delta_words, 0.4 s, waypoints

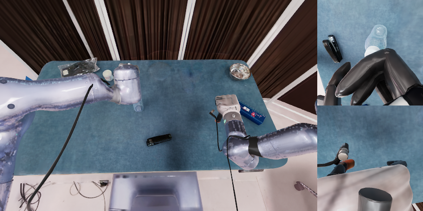R 285 600 293, -2 100 6, 15 -6 99, 72, tips 1 82 133, -7 142 150, -15 76 83, -32 81 78, -49 78 72. L -101 522 377, 21 97 -15, -12 18 98, 68, tips 9 81 132, 24 139 145, 24 81 83, 41 86 74, 58 82 68. Camera 725, 1 88 48, 100 -1 0

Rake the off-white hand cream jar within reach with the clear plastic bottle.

R right 17 up 3 away 6 cw 2 tipright 1 open 7t500500500i500500500 L right 0 tipaway 0 close 3
